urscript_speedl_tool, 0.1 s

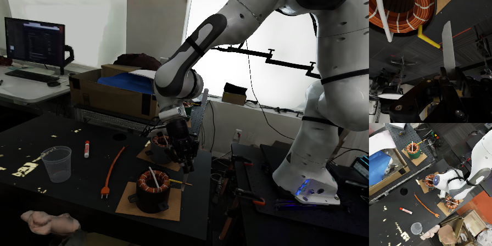R 79 401 472, 38 73 -57, 81 3 58, 19. Camera 572, 7 44 90, 99 -16 0

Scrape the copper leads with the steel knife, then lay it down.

speedl(in_tool([-0.026, -0.032, 0.030, 0.00, 0.00, 0.00]), a=5)
rq_move(255)
